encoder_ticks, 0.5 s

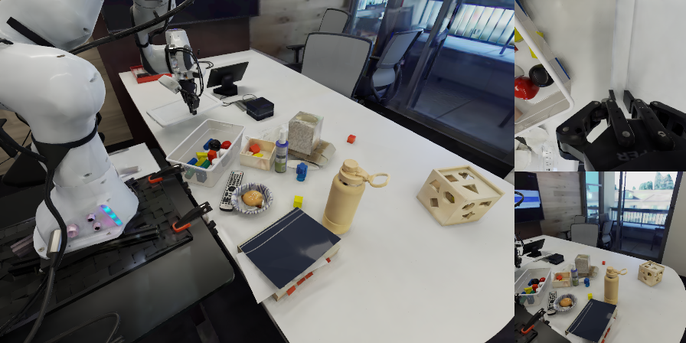R joints 37 50 13 -98 -21 148 55, 435 505 133, 3 2 -100, -12 99 2, 22. Camera 81 -543 684, 43 62 -66, 82 -57 0
2466,2621,2194,934,1811,3735,2668,22

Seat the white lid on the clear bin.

2325,2446,2250,724,1814,3741,2479,0
